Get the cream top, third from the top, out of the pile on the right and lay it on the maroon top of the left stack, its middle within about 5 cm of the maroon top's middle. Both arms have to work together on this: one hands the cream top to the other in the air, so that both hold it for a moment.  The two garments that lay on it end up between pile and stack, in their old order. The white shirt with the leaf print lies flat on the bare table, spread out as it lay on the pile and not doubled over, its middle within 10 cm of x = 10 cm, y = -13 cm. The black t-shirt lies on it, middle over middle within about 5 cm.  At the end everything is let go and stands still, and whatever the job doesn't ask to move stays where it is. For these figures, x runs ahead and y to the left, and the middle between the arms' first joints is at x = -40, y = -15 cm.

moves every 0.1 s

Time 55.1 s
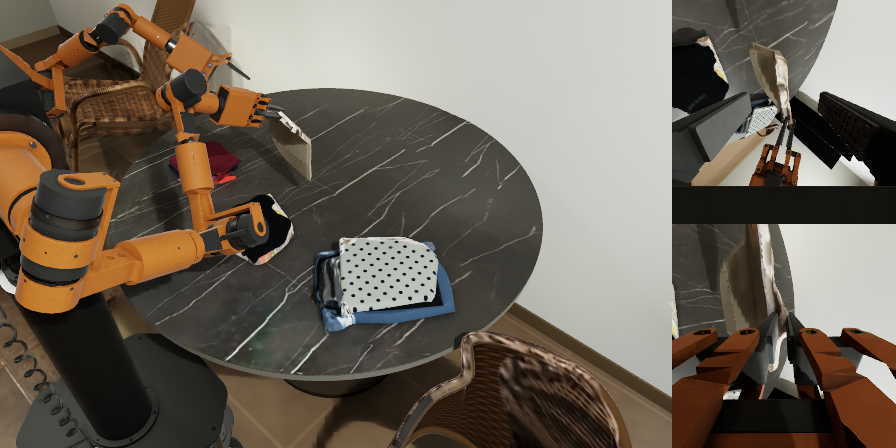C542 R464678548558550565540414530009e442679435 L440675566581558491556430544070e309669579

L505504499500500500491
L510507499500500501491
L511508498500500501492
L511507498
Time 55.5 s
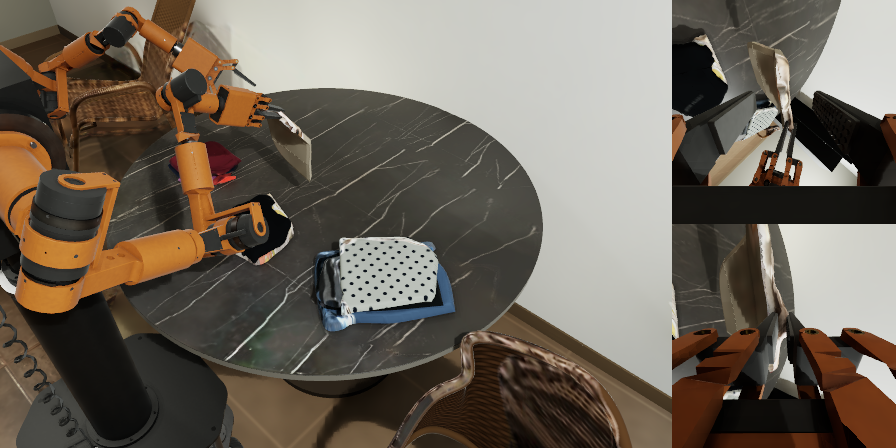C542 R463678548558550565540414530009e442679435 L444678565580559491556431545061e312670578

L510508498
L509507498
L508506498499500501500
L507505498499500501489
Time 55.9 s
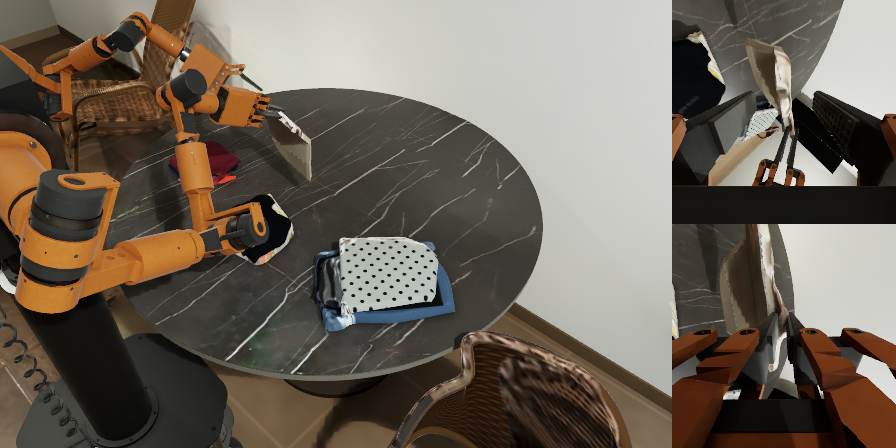C542 R463678548558550565540414530009e442679435 L447681565580560491557431545059e314671576

L507504498500500500489
L506505499500500500492
L505504499
L505503499
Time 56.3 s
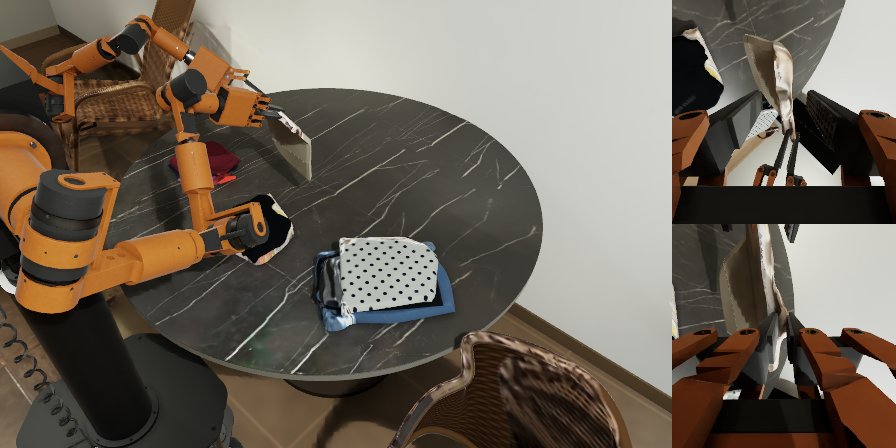C542 R463678548558550565540414530009e442679435 L450683564580560490557432546049e316671575

L504503499
L504504499
L504503499
L503502500
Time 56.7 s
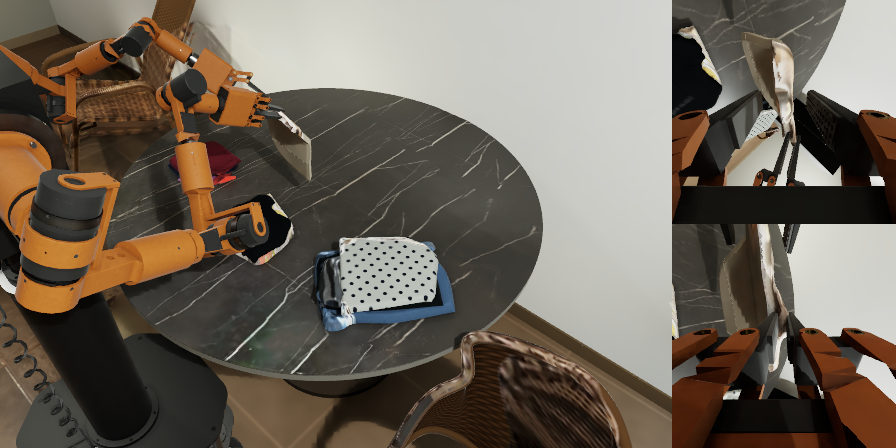C542 R463678548558550565540414530009e442679435 L452684564580560490557432546049e318671574

L502502500
L502502499
L503502499
L502502500
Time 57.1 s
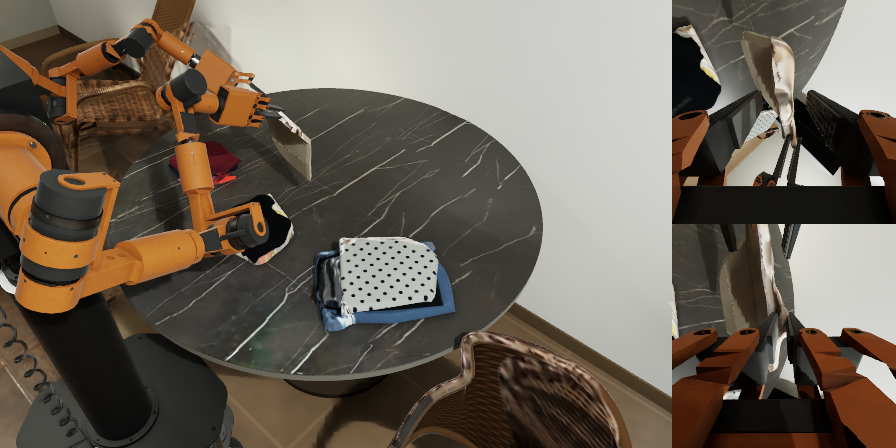C542 R463678548558550565540414530009e442679435 L453685564580560490557432546049e318672574

L502502500
L502501500500500501500e502496502
L502501500e502496503
L502501500
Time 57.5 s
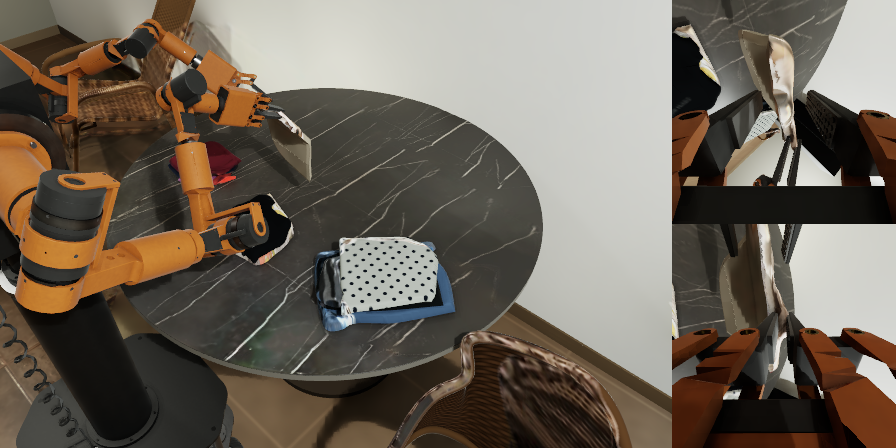C542 R463678548558550565540414530009e442679435 L454685563579560490557432545049e319671574

L502501499
L502501499
L501502500
L501502500
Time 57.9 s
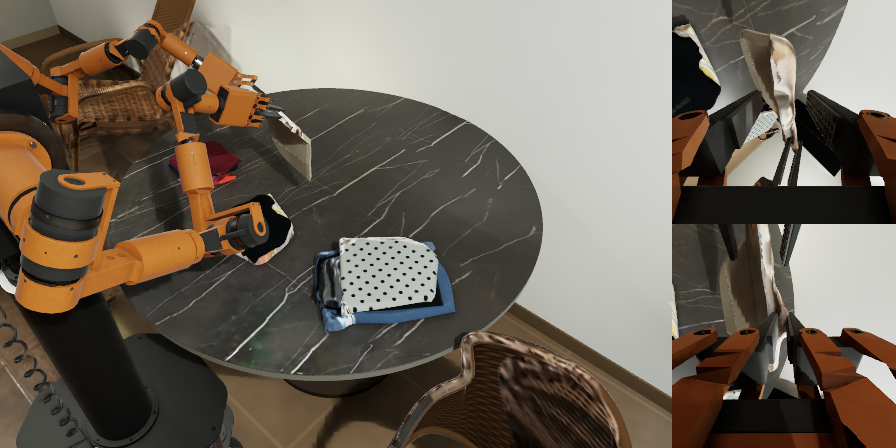C542 R463678548558550565540414530009e442679435 L454686563579560490558432545049e319671574

L502501499
L502501500
L501501500499500500460
L500500500500500500460
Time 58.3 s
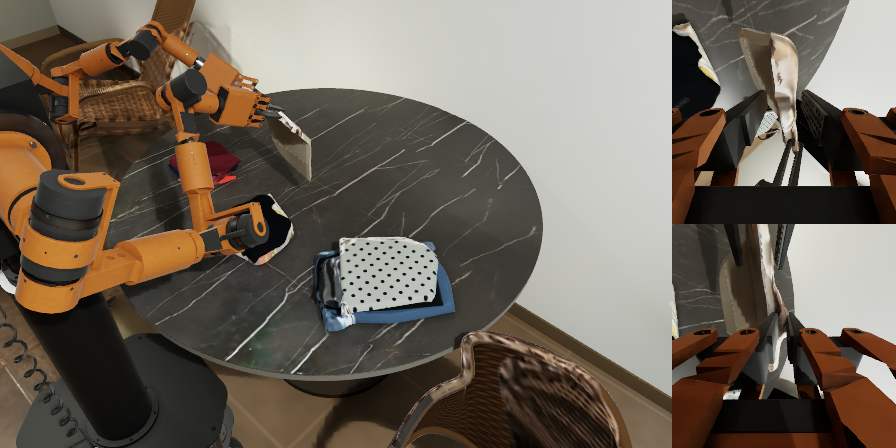C542 R463678548558550565540414530009e442679435 L455687563579561490558432546029e320671574

L500500500500501500462
L500500500500501500481
L500500499500500500491
L500500500500500500491
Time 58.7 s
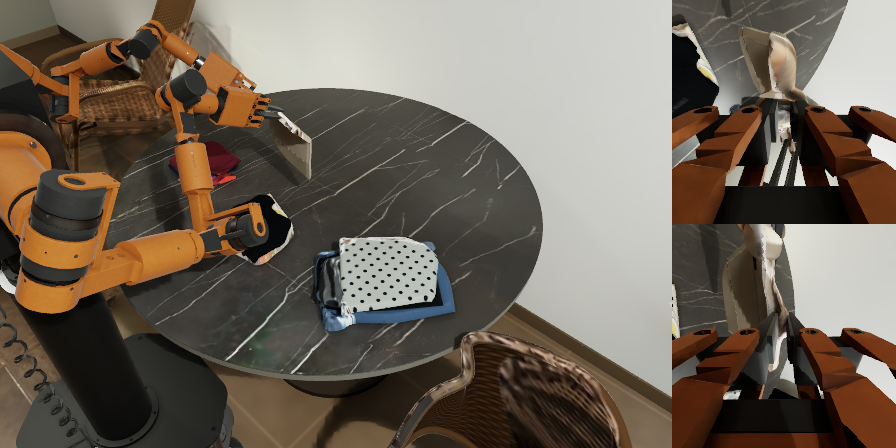C542 R463678548557550565541414530009e442679435 L455686564579560490557432546009e320671574

L500500500500500500491
hold
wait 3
R500500500500500500526
R500500500500500500526
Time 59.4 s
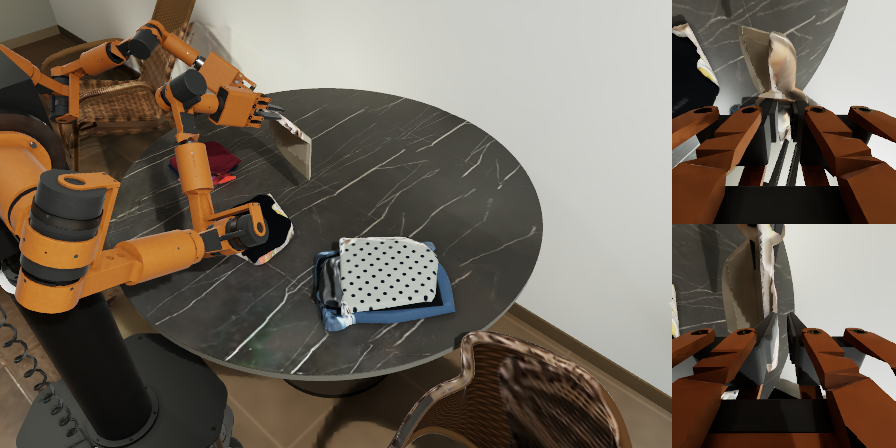C542 R463678548557550565540414530020e442679435 L455687564579561490558432545009e320671574

R500500500500500500522
R500500500500500500506
hold
hold
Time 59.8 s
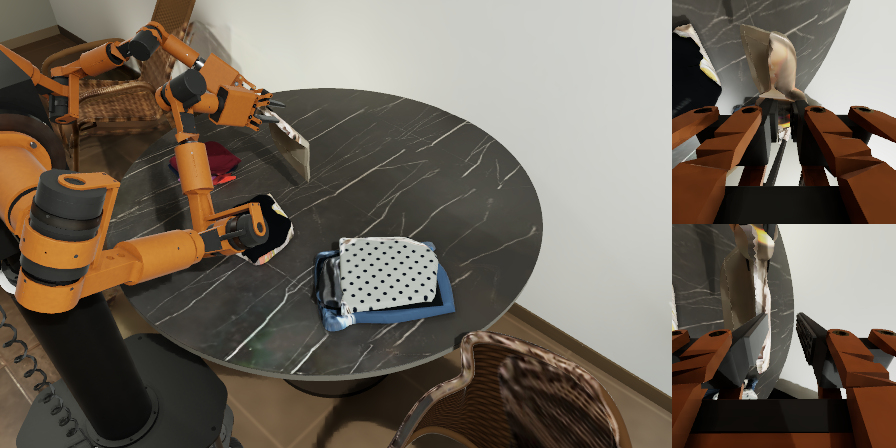C542 R463677548558549565540414530032e442679435 L454687563579561490558433545009e320671574

hold
R498498495500500501500
R495495491499500502500
R494494490
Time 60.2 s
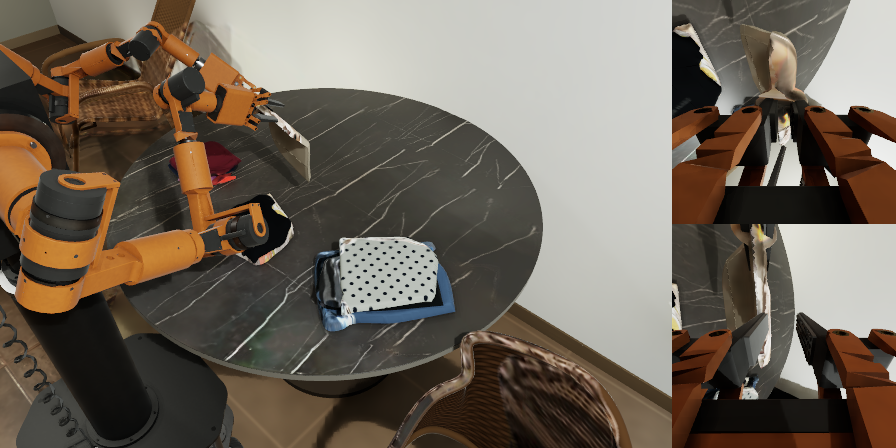C542 R462676546557550565541414530032e442679435 L455687563579561490558433546009e320671574

R493493490499500501500
R493494489
R495496493499500501500
R498497493 L495501504
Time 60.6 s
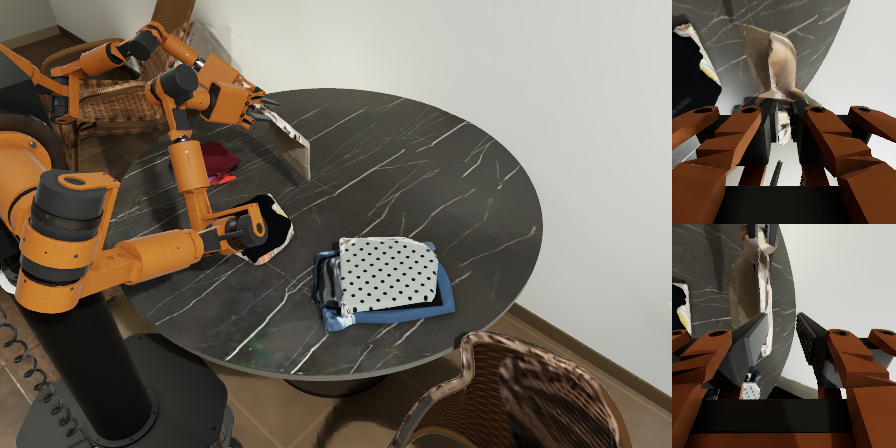C542 R460673542556552564542415531032e441678435 L454687563579561490558433546009e319671574

R498496491500500501500 L491501508
R499497491499500502500 L489502509
R499497491 L489502509501500499491
R499496490 L490502510
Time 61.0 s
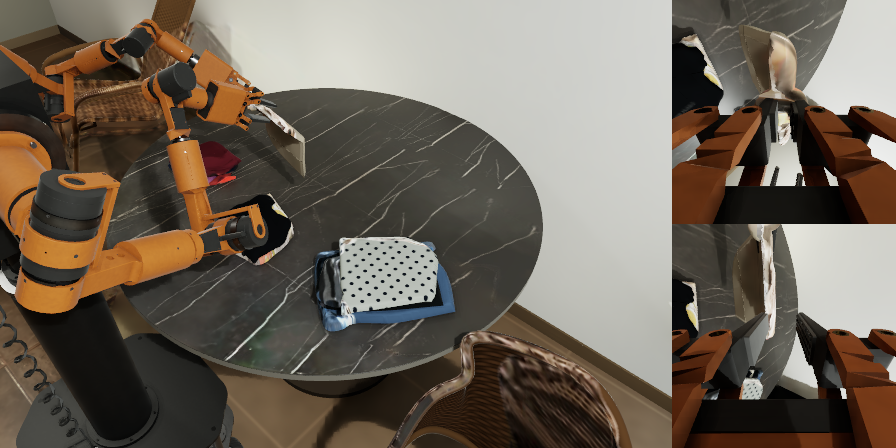C542 R459671538555553564544416532032e442678435 L450687567580560490557431545009e315671576

R499497490499500501500 L490502510
R498497491 L489501509
R499498494 L493501505
R501498494500500501500 L494501506501499500491
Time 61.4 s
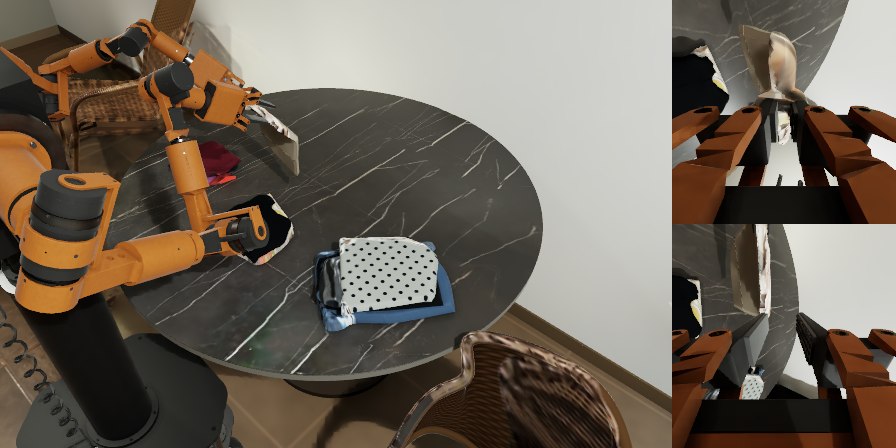C542 R458670535555555564545417533032e442679435 L446688570579560491557431545009e310671577

R502499491 L491501508
R502499490499500501500 L489502509
R502498490 L489502510500500499491
R502498490499500501500 L489503509e487504500
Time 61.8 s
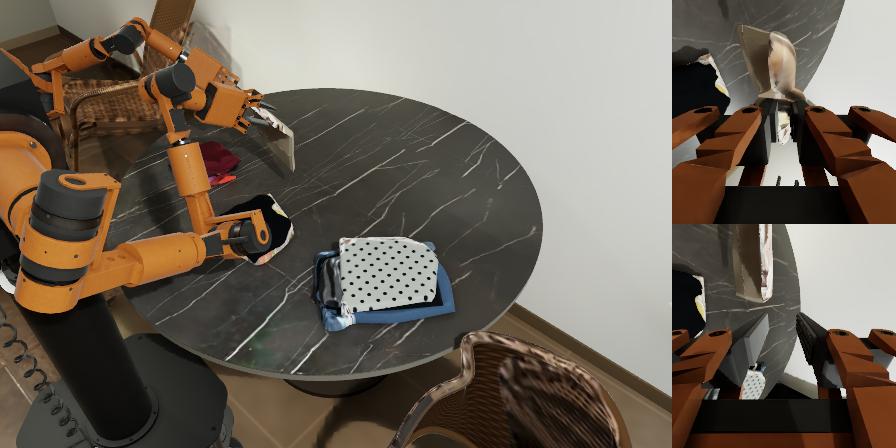C542 R459669531554556563546418534032e443679434 L442687574580559492556430545009e306671579

R502499490 L489503509501500500491
R502498490499500502500 L490502509
R501499494 L494501505
R502500495 L493501505500499499491
